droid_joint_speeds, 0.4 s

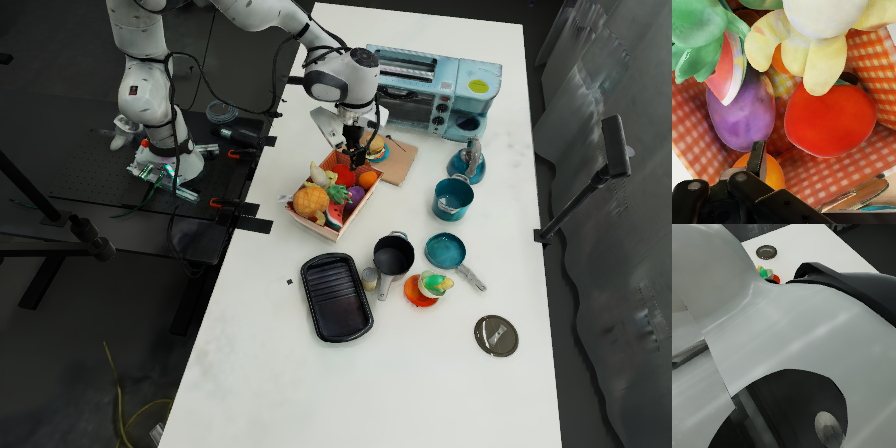R joints 12 11 -11 -125 0 132 -35, 527 2 143, -10 -5 -99, -60 80 2, 88. Camera 623 -842 1112, -8 54 -84, 99 15 1

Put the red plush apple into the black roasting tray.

[-0.02, 0.01, 0.00, -0.03, 0.00, 0.04, -0.02, 0.00]
